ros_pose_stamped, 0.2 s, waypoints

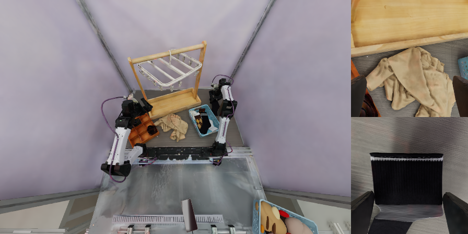R 515 -380 75, 32 12 -94, 27 -96 -3, 72. L 272 245 298, 86 -18 -49, 9 -88 48, 88. Camera -188 4 950, 50 2 -86, -1 -100 -3
right_pose: {position: {x: 0.5151, y: -0.3800, z: 0.0746}, orientation: {x: -0.976, y: -0.131, z: -0.168, w: 0.039}}
right_gripper: {position: 0.0720}
left_pose: {position: {x: 0.2725, y: 0.2448, z: 0.2977}, orientation: {x: 0.847, y: 0.160, z: 0.469, w: 0.192}}
left_gripper: {position: 0.0880}

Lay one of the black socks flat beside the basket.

right_pose: {position: {x: 0.5151, y: -0.3800, z: 0.0746}, orientation: {x: -0.967, y: -0.130, z: -0.217, w: 0.044}}
right_gripper: {position: 0.0665}
left_pose: {position: {x: 0.2726, y: 0.2448, z: 0.2980}, orientation: {x: 0.847, y: 0.159, z: 0.469, w: 0.192}}
